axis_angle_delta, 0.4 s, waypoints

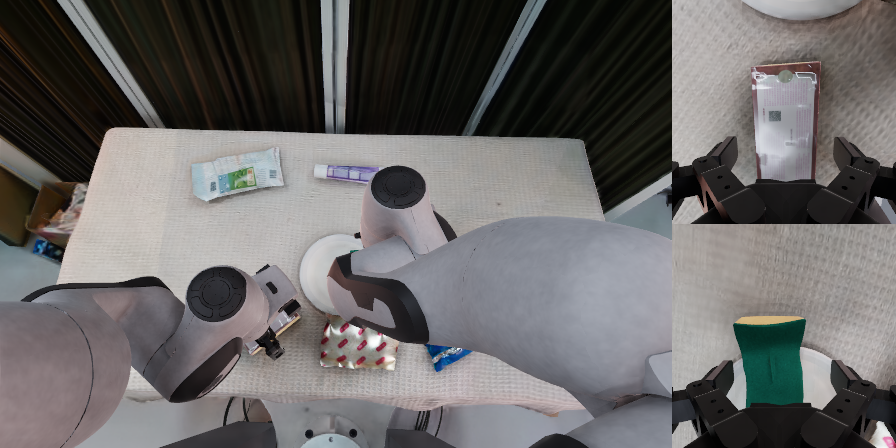R 436 -97 54, 0 -2 -100, -98 -21 1, 85. L 298 131 38, 1 3 -100, -75 -67 -3, 85. Camera 197 -30 846, 37 3 -93, 5 -100 -1

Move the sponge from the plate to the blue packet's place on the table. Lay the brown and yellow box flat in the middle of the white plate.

right position: 0.8 0.7 -2.1; rotation: 0.60 -0.61 -0.52 0.9
left position: 0.6 -0.9 -1.8; rotation: -0.85 0.43 0.31 1.8
